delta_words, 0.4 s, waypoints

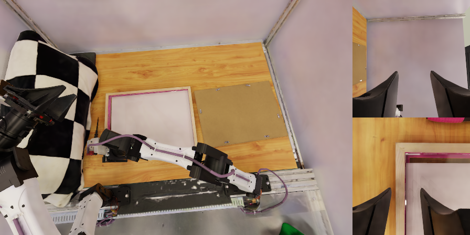R -270 794 96, -68 73 -7, -10 1 100, 40. L -285 402 200, 51 3 86, 3 -100 1, 44. Camera 844, -1 95 32, 100 1 0

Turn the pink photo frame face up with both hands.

R left 14 up 5 near 9 cw 1 tipleft 1 open 1 L right 0 open 1
